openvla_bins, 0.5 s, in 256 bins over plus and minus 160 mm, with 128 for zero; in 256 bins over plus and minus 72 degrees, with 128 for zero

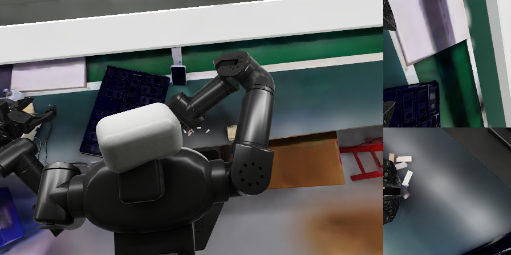R -40 -6 1205, 0 20 98, -76 -63 12, 10. L -581 -106 989, 23 -63 74, 96 27 -6, 92. Camera 1197, 0 -20 -98

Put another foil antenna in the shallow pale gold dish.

129 127 124 128 128 128 18 128 128 128 128 128 128 255
